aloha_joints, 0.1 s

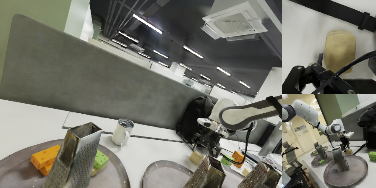R joints -37 51 27 -95 -29 137 -102, 648 -151 47, -2 1 -100, -97 -25 2, 81. Camera 312 513 346, 88 -45 -16, -37 -86 36
[-0.642, 0.887, 0.467, -1.663, -0.506, 2.395, -1.775, 0.91]

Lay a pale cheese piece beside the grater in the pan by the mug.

[-0.619, 0.931, 0.446, -1.627, -0.527, 2.433, -1.756, 0.90]
